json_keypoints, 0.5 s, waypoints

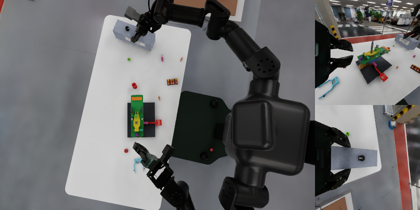R 626 -466 88, 51 -7 -86, -15 -99 -1, 78. L 449 183 168, 66 -39 -65, -63 18 -75, 18. Camera 368 57 1193, 2 -11 -99, -98 -22 1
{"right": {"points": [565.4, -457.7, 191.2, 633.3, -417.3, 88.4, 618.8, -514.5, 87.6]}, "left": {"points": [370.2, 229.5, 246.2, 437.2, 186.7, 154.3, 461.1, 179.8, 182.6]}}

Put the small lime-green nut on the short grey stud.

{"right": {"points": [565.9, -456.2, 179.1, 630.7, -436.3, 76.1, 622.4, -492.2, 75.6]}, "left": {"points": [370.3, 229.6, 246.1, 437.4, 186.6, 154.6, 460.9, 179.9, 182.4]}}
